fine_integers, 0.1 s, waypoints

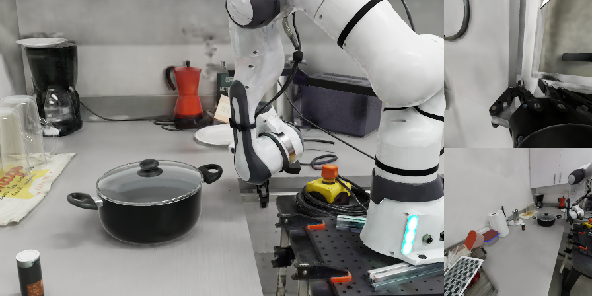R 195 -495 -54, -12 -39 -91, -3 92 -39, 44. Camera 392 891 577, -5 -95 -32, -100 6 0
19514,-49487,-5425,141,-29579,6094,4418

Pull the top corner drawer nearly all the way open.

20333,-45706,-5466,129,-29945,5342,3627
